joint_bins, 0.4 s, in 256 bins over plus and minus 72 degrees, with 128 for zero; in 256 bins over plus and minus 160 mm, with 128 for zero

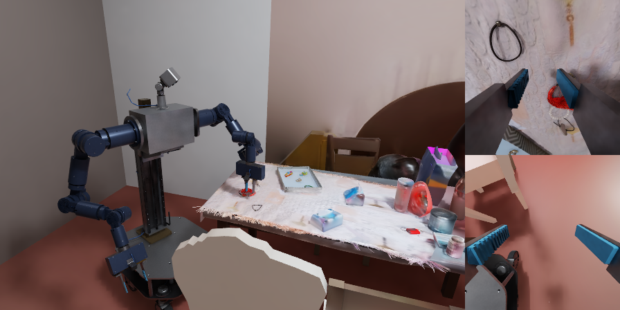R joints 88 -74 58 95 -4 -63 -144, 421 -420 -142, 46 0 -89, 1 -100 1, 92. L joints -125 -78 145 -113 -41 119 9, 452 290 74, 1 0 -100, -98 -20 -1, 38. Torso joints 526. Base. Head 46 52. Camera 1468 -875 847, -66 67 -34, 71 70 0

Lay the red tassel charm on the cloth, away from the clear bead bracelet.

128 128 128 128 128 128 128 254 139 141 136 99 127 132 111 106 128 128 128 128 128 128
